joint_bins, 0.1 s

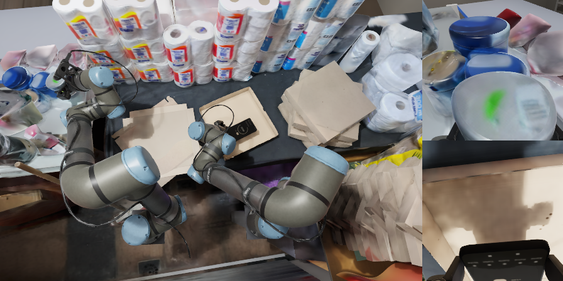R joints -37 -99 -122 -72 62 -50, 429 -142 77, 19 -53 -83, 94 33 0, 82. L joints -65 -108 -102 -15 131 -32, 607 600 308, 24 83 -51, 96 -28 -1, 78. Camera 67 0 1205, 29 -4 -96, -4 -100 3

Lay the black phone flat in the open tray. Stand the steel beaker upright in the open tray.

128 125 126 132 128 128 122 128 128 128 128 128 128 111
